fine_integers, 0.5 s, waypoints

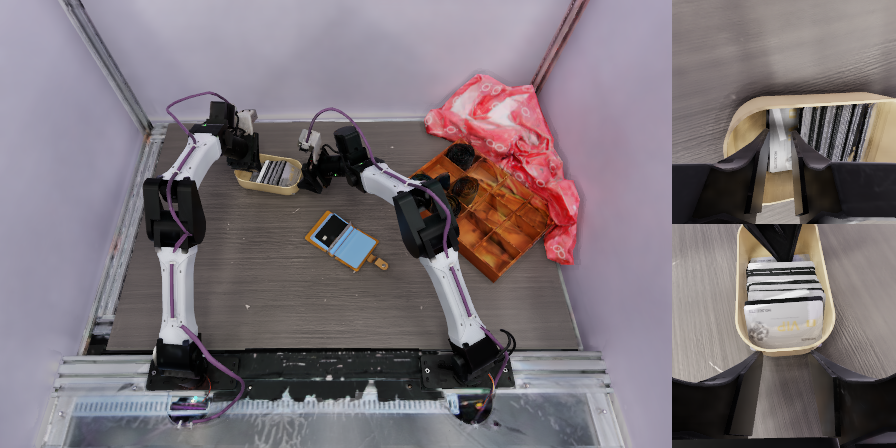R 511 72 42, 24 89 -39, 96 -27 -1, 50. L 558 213 29, 45 -30 -84, -21 -95 23, 23. Camera -158 -29 966, 49 1 -87, -1 -100 -2
51145,7247,4249,-17410,-13085,-11356,4995,55777,21340,2891,27624,-2110,7114,2261

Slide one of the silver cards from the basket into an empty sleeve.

51145,7247,4248,-17339,-13133,-11347,4998,55401,21252,2177,27571,-2001,6701,2376
